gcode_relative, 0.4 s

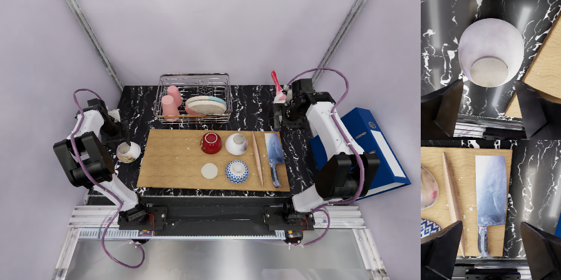R 336 -299 182, 40 0 -91, 1 -100 1, 77. L 308 442 91, 22 5 -97, 21 -98 0, 70. Camera -121 11 854, 51 1 -86, 0 -100 -1

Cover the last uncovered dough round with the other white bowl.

T1 G91 G1 X0.0 Y0.0 Z0.0 A0.0 B0.0 C0.0 S77.3
T2 G91 G1 X-0.3 Y0.3 Z-10.1 A0.0 B0.0 C0.0 S69.1
